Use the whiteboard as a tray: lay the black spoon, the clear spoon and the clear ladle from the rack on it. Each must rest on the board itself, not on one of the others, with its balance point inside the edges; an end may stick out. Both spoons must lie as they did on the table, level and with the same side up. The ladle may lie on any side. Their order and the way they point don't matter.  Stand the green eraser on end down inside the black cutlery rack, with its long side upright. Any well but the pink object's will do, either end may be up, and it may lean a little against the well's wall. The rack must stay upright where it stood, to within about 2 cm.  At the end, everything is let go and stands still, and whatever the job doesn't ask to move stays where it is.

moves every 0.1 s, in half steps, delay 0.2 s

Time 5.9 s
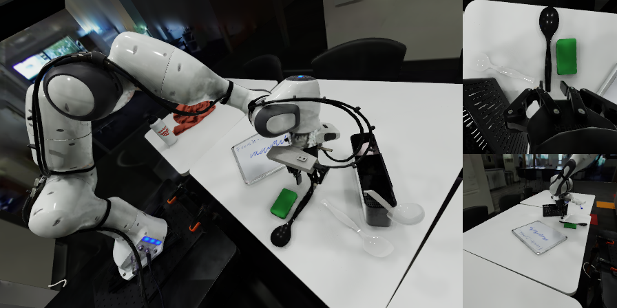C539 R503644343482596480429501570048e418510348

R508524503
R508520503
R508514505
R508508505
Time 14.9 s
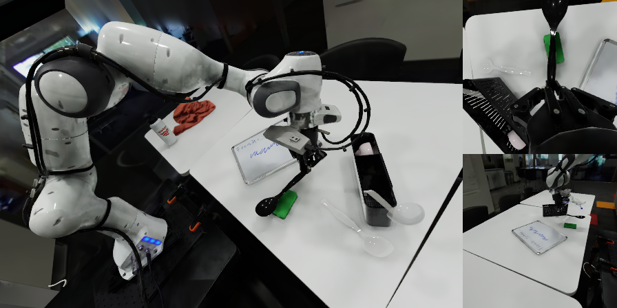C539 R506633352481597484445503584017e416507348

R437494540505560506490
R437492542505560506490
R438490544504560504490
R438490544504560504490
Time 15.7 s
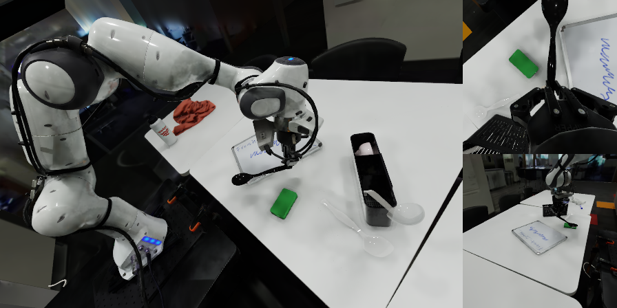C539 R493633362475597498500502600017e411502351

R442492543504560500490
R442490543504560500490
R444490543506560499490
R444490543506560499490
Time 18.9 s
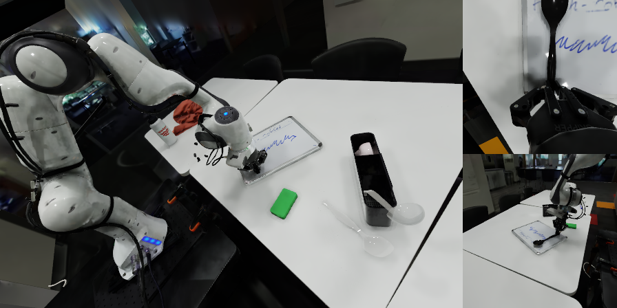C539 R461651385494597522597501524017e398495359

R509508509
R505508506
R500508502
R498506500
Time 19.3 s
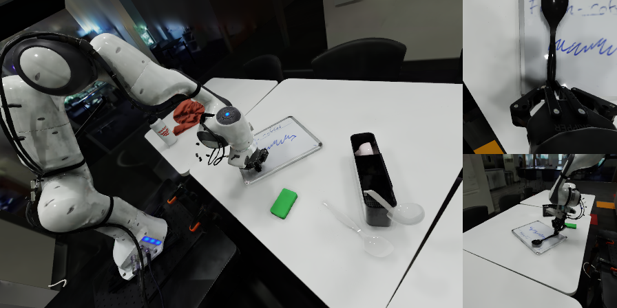C539 R463651387495597525597499524017e399495359

R496508498
R494506499
R494506499
R494502499500500502536
R494498499500500502536
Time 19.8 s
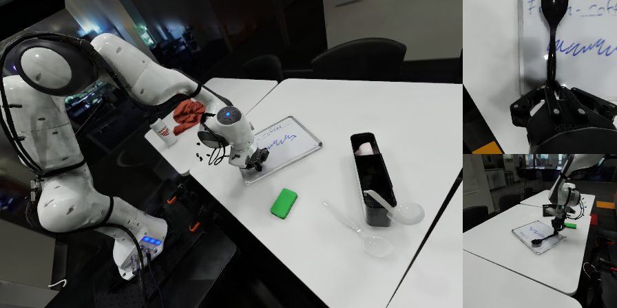C539 R463651387495597525597499523017e400496359

R494498499500500502536
R492498497500500502527
R493458495498500502518
R497416492498500502509
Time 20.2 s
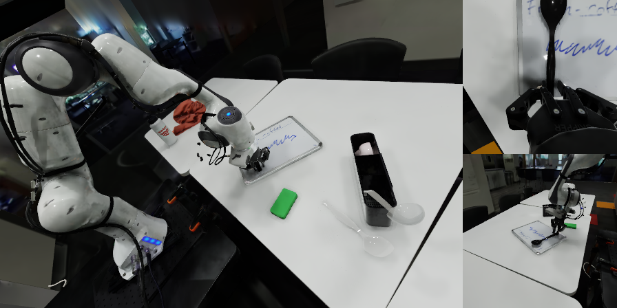C539 R463651387495597525597499523039e400496359

R519386470490498499500
R534364451484496497500
R541380436480496496500
R538408428476496496500
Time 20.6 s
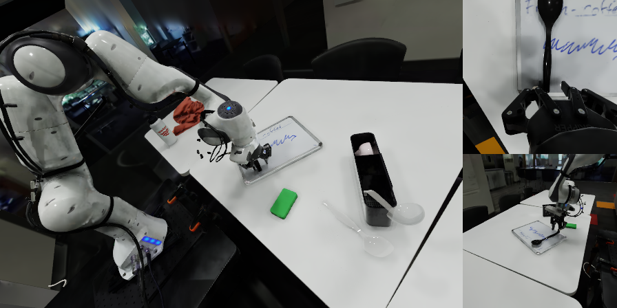C539 R467646385496598521597498525053e398494358

R536438427476498496500
R538456428474496496500
R542464430472496496500
R548468429472496496500
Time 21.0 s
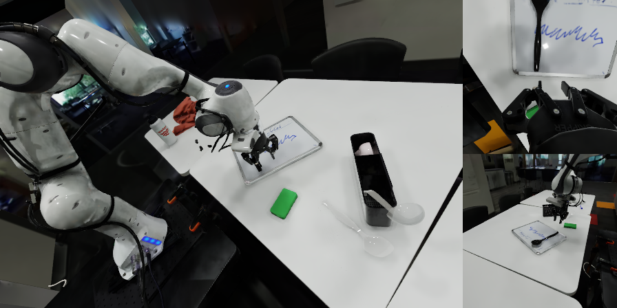C539 R477634375500599511596497529053e393489356

R554470429471498495500
R558472427469498495500
R558472427469498495500
R558472427469496495500
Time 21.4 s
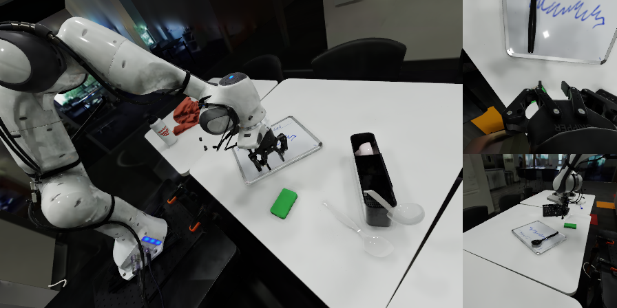C539 R485631365504600499594496533053e394490357

R560470424469496495500
R560470424467498495500
R560470424467498493500
R562470424467498493500
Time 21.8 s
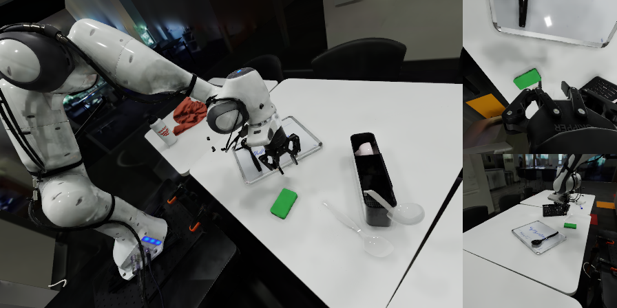C539 R495629354509599486593497537053e396494360

R560470426469498493500
R559484422471498493500
R559496420473498492500
R557506421473498494500
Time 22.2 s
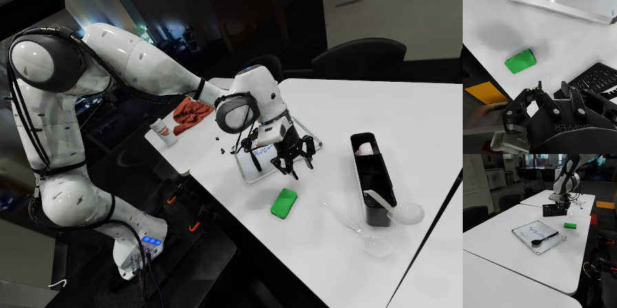C539 R505628344513596474592498540053e400499363

R552526425479500494500
R548540429483500493500
R542548434490500495500
R530532457494500497500
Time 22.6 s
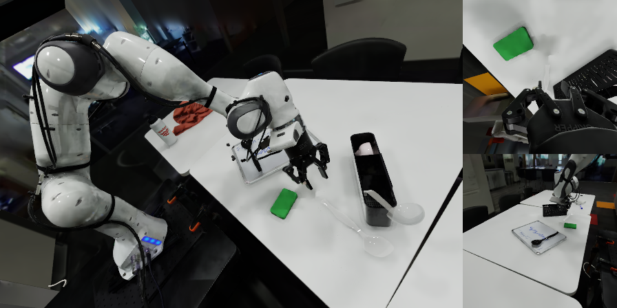C539 R512632334515592465591500541053e405506366

R527528467
R524520476
R521518482
R519516482
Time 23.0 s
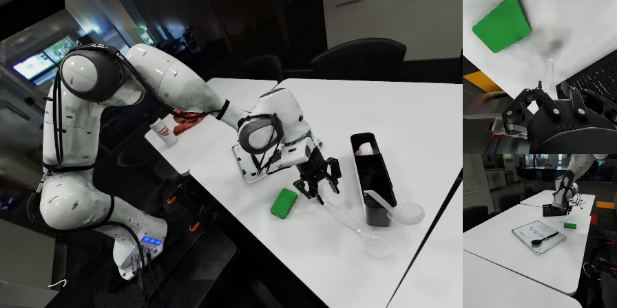C539 R515641326516591461591501541053e411514366

R517510484
R517504486
R515500491
R514494495
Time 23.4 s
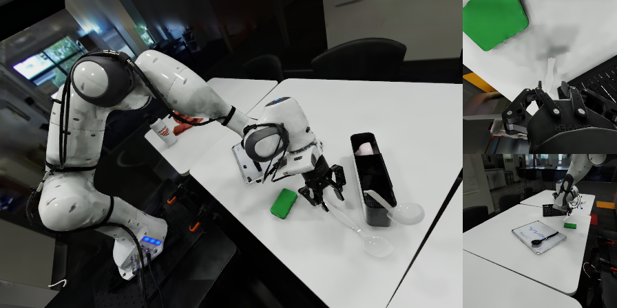C539 R517646323516591461591502541053e414518364

R512494495
R512494495
R512494495
R512490497
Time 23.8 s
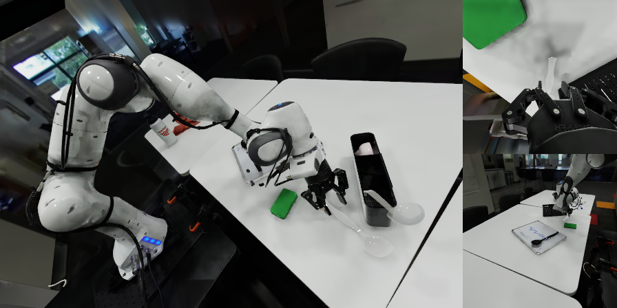C539 R517649321516591461591502541053e416520364

R510486499
R508480501
R508478503
R508478503
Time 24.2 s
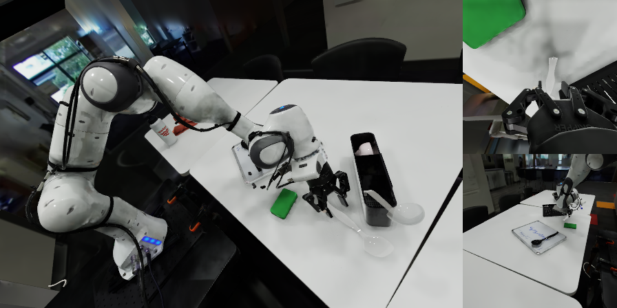C539 R518651320516590461591502541053e417521363

R506478503
R504478502
R500482500
R498484500
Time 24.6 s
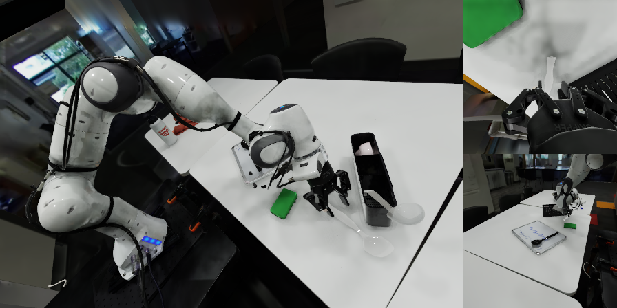C539 R519650321517590461591501541053e417521363

R496488498
R492492499
R490498499
R488500499
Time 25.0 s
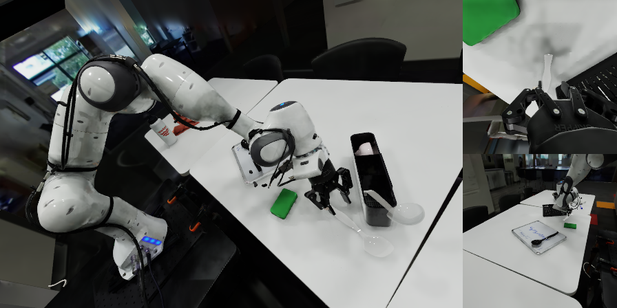C539 R520648321518591462591500541053e417520362

R490502499
R492500501
R494500503
R496498504
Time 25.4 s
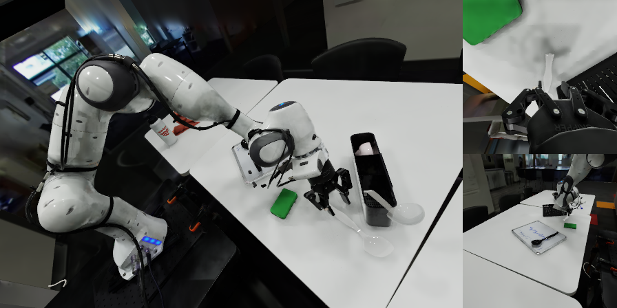C539 R519648320517591462591500541053e417520362

R498498504
hold
hold
hold
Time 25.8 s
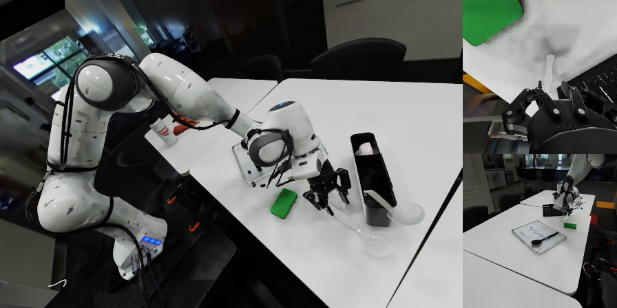C539 R519648321517591462591500541053e416519362

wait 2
R500506496
R499512492
R501512492498498500500
R503516492
R505520492
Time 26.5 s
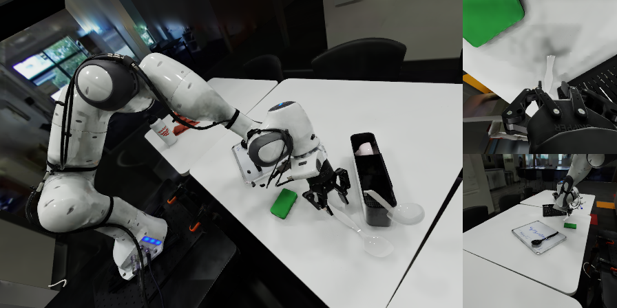C539 R518648321517591462591500541053e416519363

R507522491
R509526491
R511530489498496498500
R513530491
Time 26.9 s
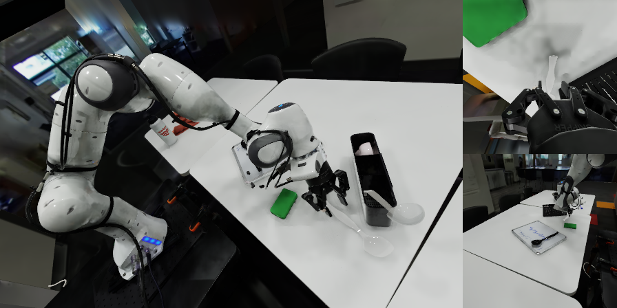C539 R517649320516591461591501541053e416519363

R515530491
R519530490500496496500
R521530490500496496500
R523530492501496494500
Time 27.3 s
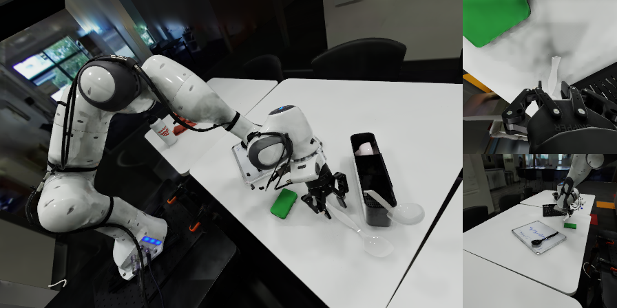C539 R516651319515591461591503541053e417520363

R525530492501496494500
R527530492501496494500
R525532492502496496500
R527532492500496496500
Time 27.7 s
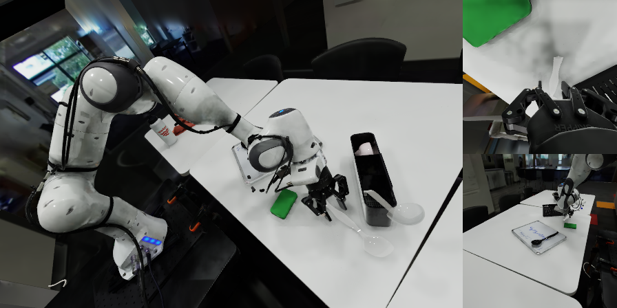C539 R516652318515591461591502541053e417521362

R530532493500496496500
R532532493499496494500
R532534493501496494500
R532534493501496494500
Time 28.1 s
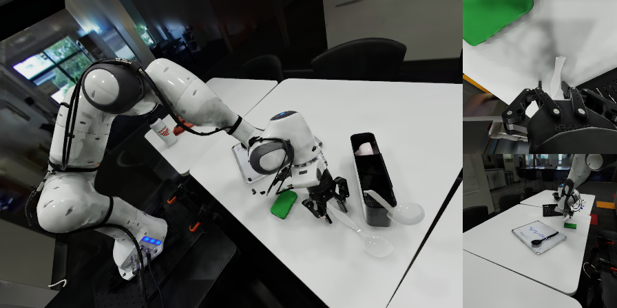C539 R516654317515591461591503541053e418522362

R530534493501496494500
R530534493502496496500
R530534493
R530536493
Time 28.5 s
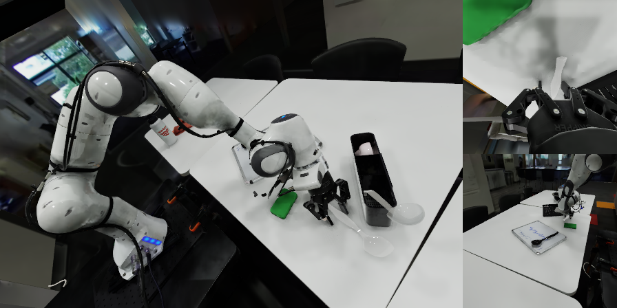C539 R517655317516591461591502542053e419523361

R500500500500500500500
R500500500
hold
hold
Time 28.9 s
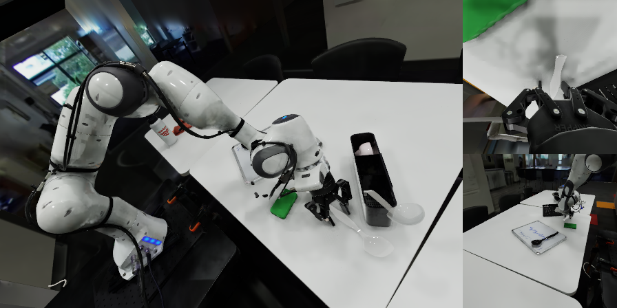C539 R517656316516591461591502542053e419524361

R500500500500500500460
R500500500500500500460
R498502498500500500460
R498504498500500500460
R496504498500500500469
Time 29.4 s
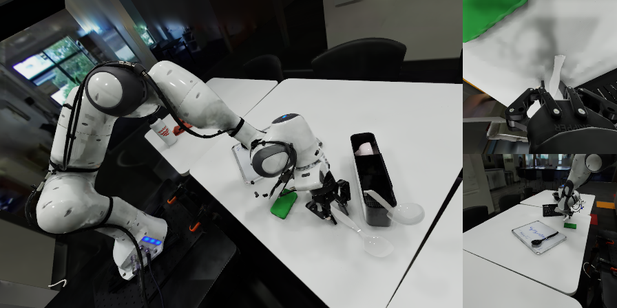C539 R518655317516591461591502542036e419523361

R496506498500500500476
R496506498500500500476
R496506498500500500476
R496506498
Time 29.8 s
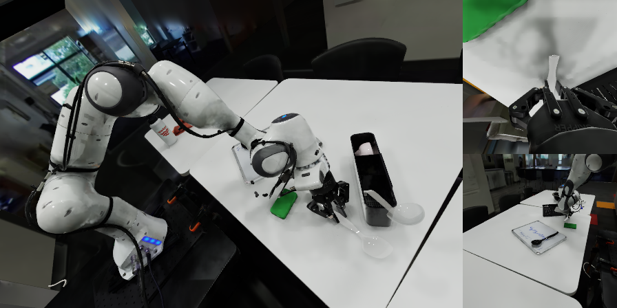C539 R517655317516591461591502542024e419523361

R498506498
R498506498
R498506498
R495486507
R489466515
R485430531
R482398544
R484386548
R482390544
R486422527
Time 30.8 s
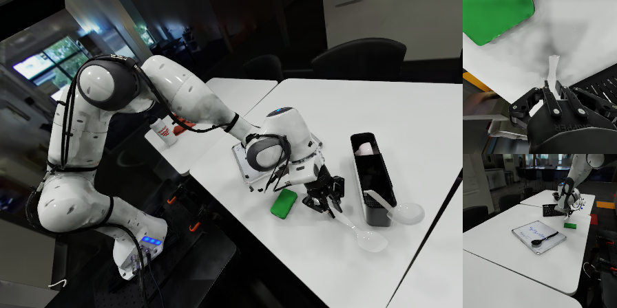C539 R515649320516590461590502543024e415519363

R491452513
R498474500
R504484496
R510486497
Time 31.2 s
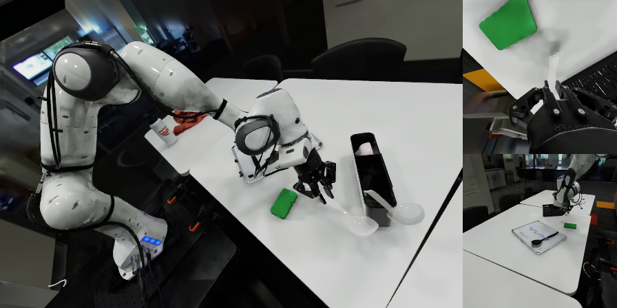C539 R513639325516591462590502543024e410511365

R514484501
R514484501
R512486503
R510490503
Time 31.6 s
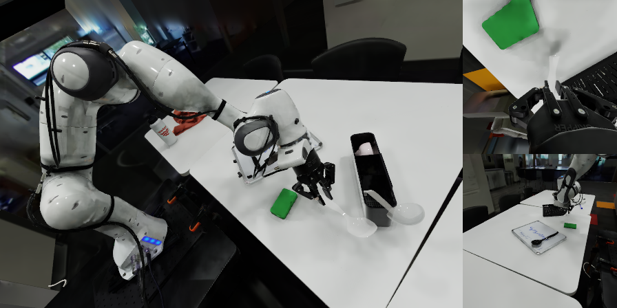C539 R512638324515591461591503542024e409510365

R508496503
R504500502
hold
R500504500
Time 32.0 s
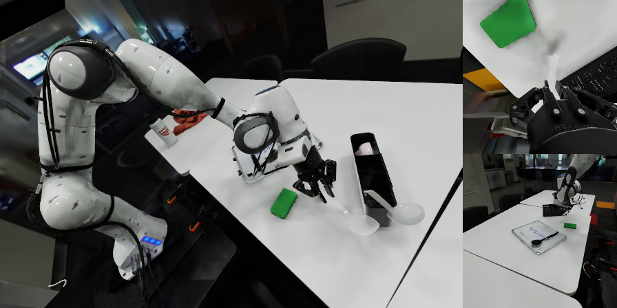C539 R513636324517591462591501542024e409509364

R500504500
R502504500
R502504500
R502504498
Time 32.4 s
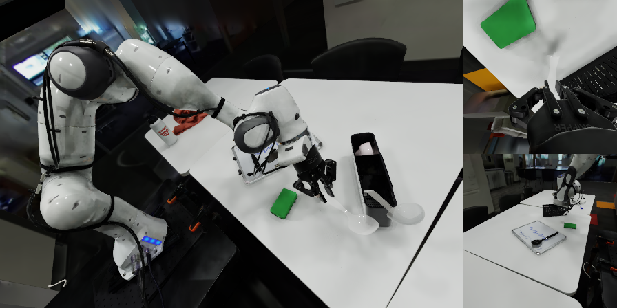C539 R513636325516591462591501542024e409509364

R502504498
R502504498
R502504498
R502504498
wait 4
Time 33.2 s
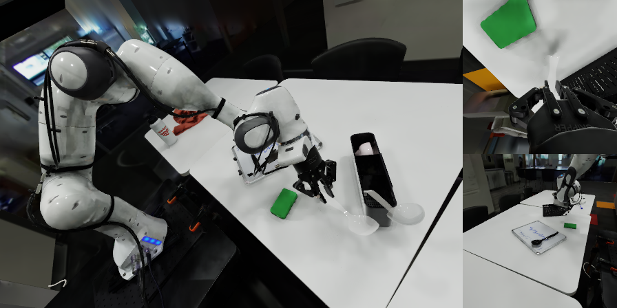C539 R513637324516591461591502542024e409510365

hold
R495462516
R489426533
R482402566
R470392597502504502490
R466416611504504504490
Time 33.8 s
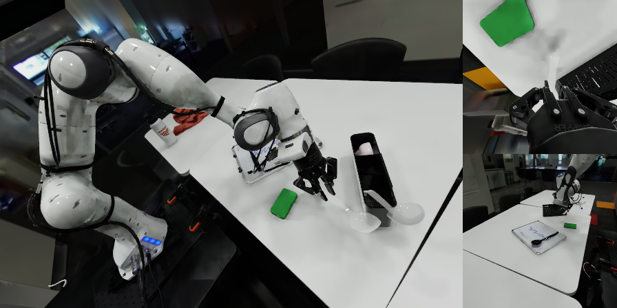C539 R514633326517590460591502542024e407509366

R466446611504506504490
R471470601504506502490
R476486592502506502490
R482492590500506502490
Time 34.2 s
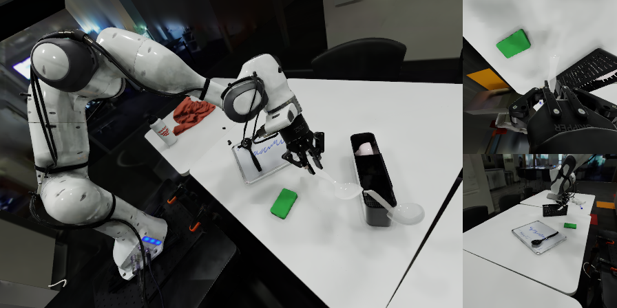C539 R512621342516590460591501540024e399503370

R484494592500506502490
R488498595500506500490
R491502599
R493506599500506502490
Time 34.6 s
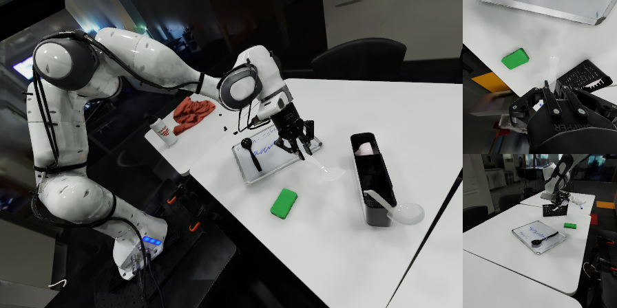C539 R509619357515591460593501537024e395503374

R493506599500506502490
R495506601500506502490
R495506601502506502490
R495508603502508502490
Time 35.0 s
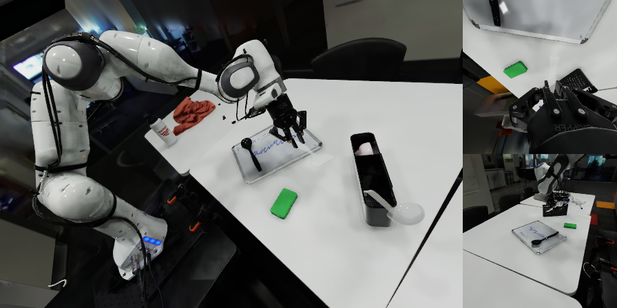C539 R508619370514590459594501535024e394506377

R493510605502508502490
R493510605502508502490
R493512607504506502490
R494512609504506502490
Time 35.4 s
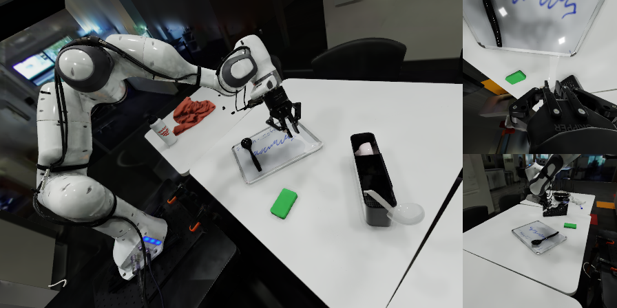C539 R507619384514590458595501532024e394510381

R494512609504506502490
R494510609504508502490
R494510609504508502490
R494512609504506504490
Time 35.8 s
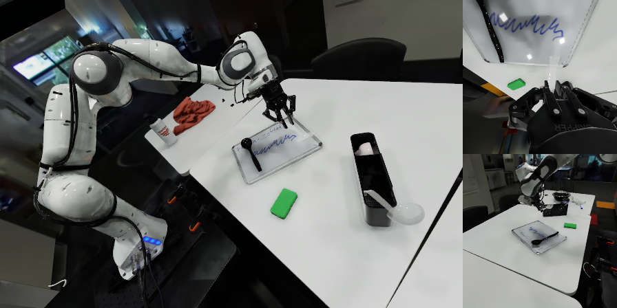C539 R506619398513590458595500530024e394515384

R496518611504506504490
R498524611504506504490
R499530606504506504490
R502552594506506503490
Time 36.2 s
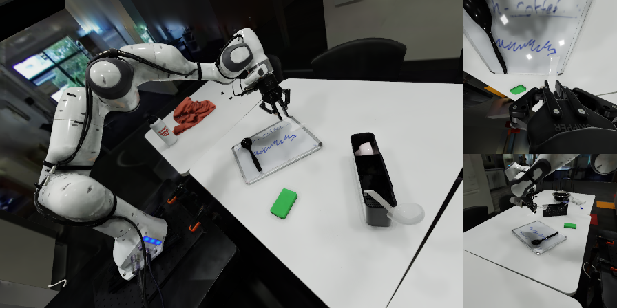C539 R505618413513589457596500527024e395522387

R505572584506506503490
R506572564506504503490
R508586543506502503490
R507594532507502505490
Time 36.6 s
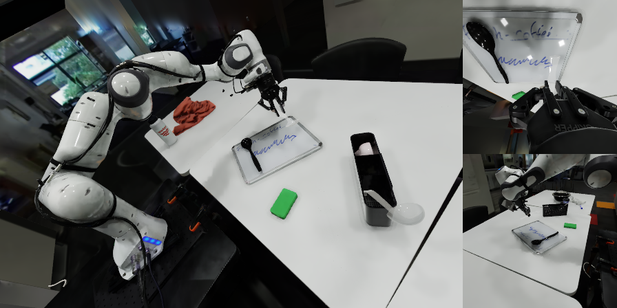C539 R504623425512589456597499524024e399534389

R502578524508502505490
R502576520508502505490e529568483
R500570518508500505490
R500564518508500505490
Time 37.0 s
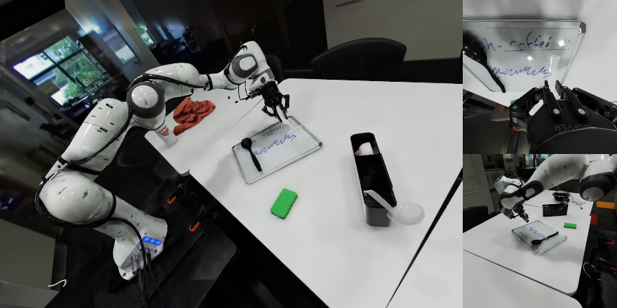C539 R505635428512589455597499524024e404546388

R498558518508500505490
R499550516508500505490
R497544516508502505490
R497536514508502505490
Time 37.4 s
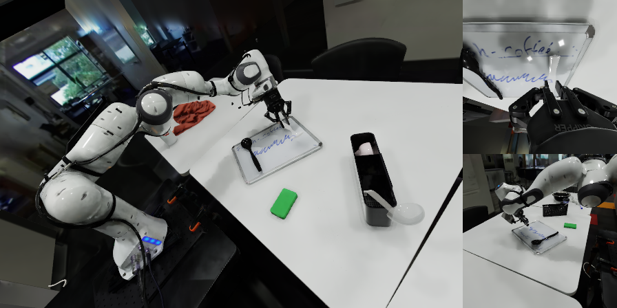C539 R505643428512588455597499524024e406553387

R495532514510502505490e513526487
R495528514510500505490e511520487
R493528515510500505490
R495528516510500505490e513526485
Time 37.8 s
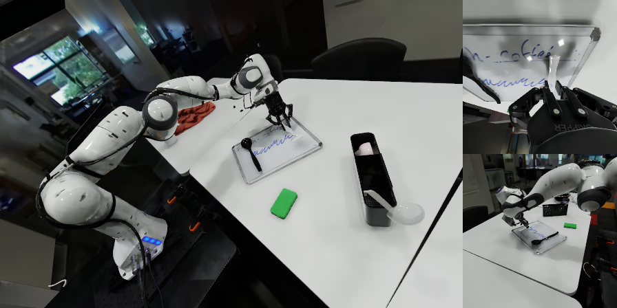C539 R505647428512588455597499524024e407557385

R499528514508500503490e515528483
R501524514508500503490e515528483
R503518512508500503490
R503510508506500503490
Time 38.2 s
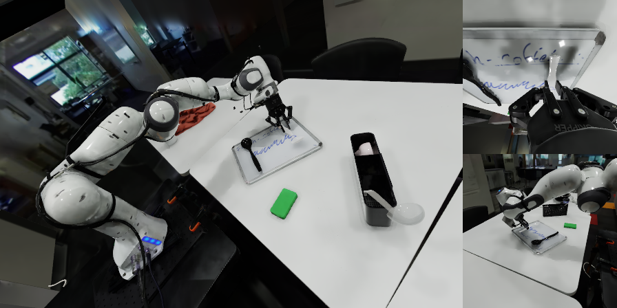C539 R504650429511589456597500524024e407559385

R501508506506500503490
R499508506
R498506504
R498506504
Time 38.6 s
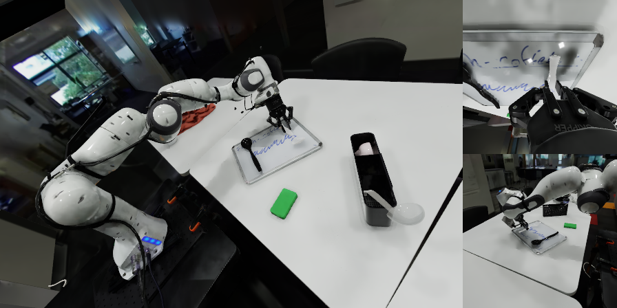C539 R505651429511590457597500523024e408560384

R498506502
R498504502
R498504502
R498504502
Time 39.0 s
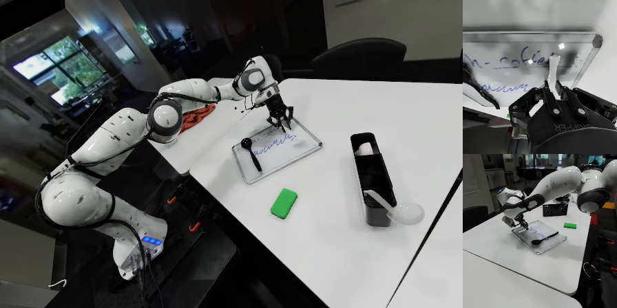C539 R505651430510590458597500523024e409561383

R498504502
R498504502
R498504502
R498504502
R498502502500500500525
R498500502500500500525
R498500502500500500525
R500498500500500500517
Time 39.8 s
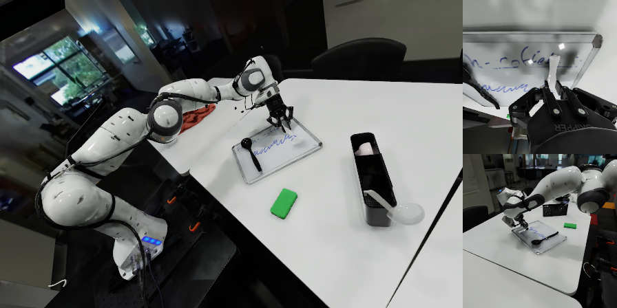C539 R505651430510590458597500523027e409561383

R503458494500500500508
R507416489
R517386460498504498500
R522366430496506500500
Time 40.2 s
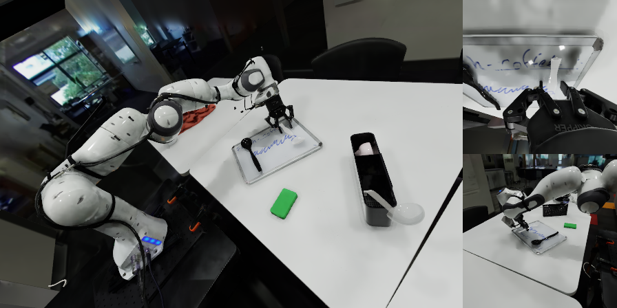C539 R504650431510591459597500524048e409558383

R522384406494508501500
R518412390494510503500
R514440386494510501500
R514456384494510501500
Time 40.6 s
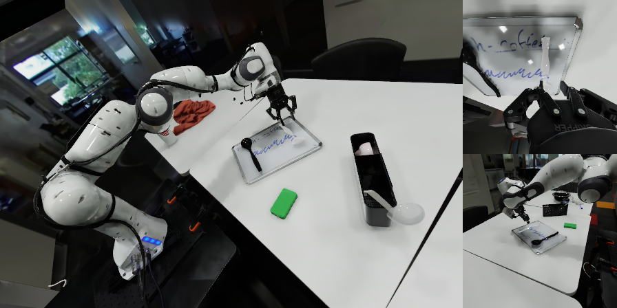C539 R510637425509591459598500521048e408548384

R514462386494510501500
R514460388494508501500
R516456390496508500500
R518454390496508500500
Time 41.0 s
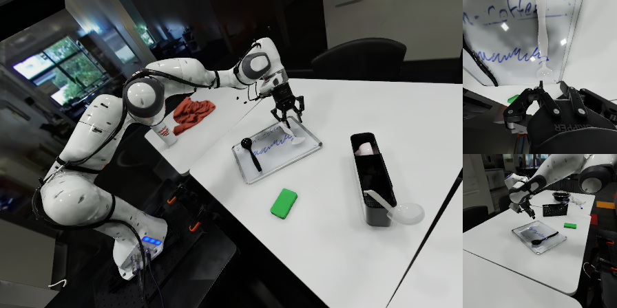C539 R514633410507590457599500517048e409539382

R519452392498510500500
R521452392498510500500
R523454392498510498500
R523454394498508498500
